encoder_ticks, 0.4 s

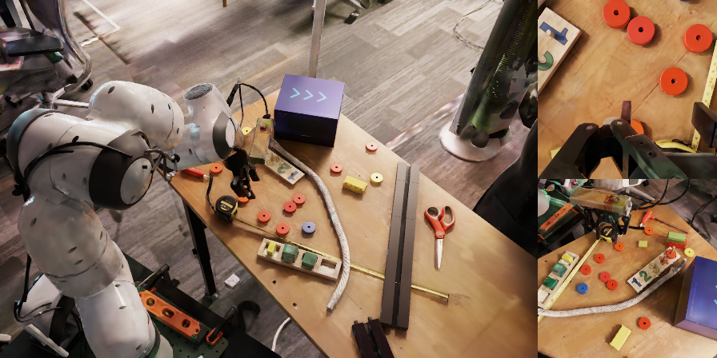R joints -28 -2 38 -143 -30 144 -83, 484 33 93, 16 -31 -94, -89 -45 0, 54. Camera -150 -483 1135, 51 37 -78, 59 -81 0
1729,2022,2477,416,1705,3682,1102,54

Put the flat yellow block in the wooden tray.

1770,2230,2496,636,1866,3589,915,54
